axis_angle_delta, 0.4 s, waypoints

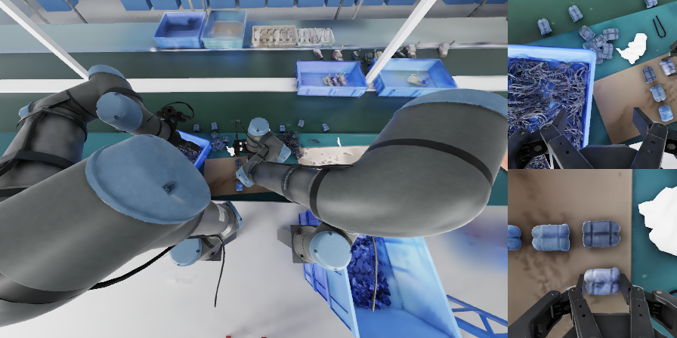R 414 46 17, -3 17 -99, 100 9 -1, 50. L 382 303 219, 24 -6 -97, -26 -96 -1, 87. Camera 71 1 759, 37 3 -93, 2 -100 -2

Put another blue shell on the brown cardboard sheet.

right position: 0.0 -0.1 1.9; rotation: 0.95 -0.26 0.17 0.1; gripper: 6.2
left position: 0.0 0.0 0.0; rotation: 0.74 0.51 -0.44 0.1; gripper: 8.7
